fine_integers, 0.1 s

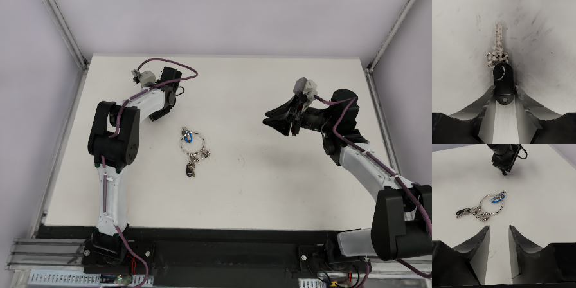R 332 -110 235, 33 94 -10, 94 -33 -1, 19. L 483 265 24, 43 50 -75, 67 -73 -11, 21. Camera -171 21 956, 50 1 -87, 2 -100 0
33190,-11004,23495,-15386,-10803,-13844,1869,48348,26503,2386,-24935,-9135,-8696,2103

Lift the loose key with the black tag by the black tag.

33206,-11002,23534,-15369,-10817,-13869,1874,49459,25836,8496,-25197,-9032,-9957,1632
